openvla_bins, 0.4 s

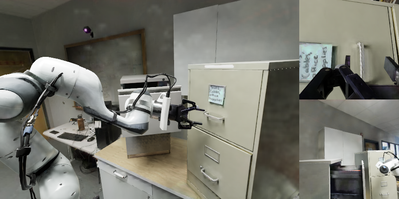R 233 78 662, 98 14 -14, -12 98 16, 60. Camera 781, -5 -97 -23

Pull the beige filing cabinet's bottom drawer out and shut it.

128 128 128 128 128 128 175
